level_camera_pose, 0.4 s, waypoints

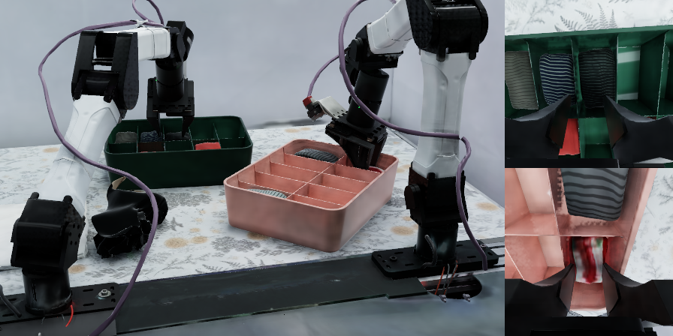R 225 478 1230, -20 97 11, 52 1 86, 37. L -181 453 1404, -8 80 60, 100 3 9, 49. Camera 539, 0 36 93, 100 0 0
R556620558480597511552501586037 L455613601492580560600503509049

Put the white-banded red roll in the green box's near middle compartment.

R556605556477594524552491585033 L445587600490564576599496516048
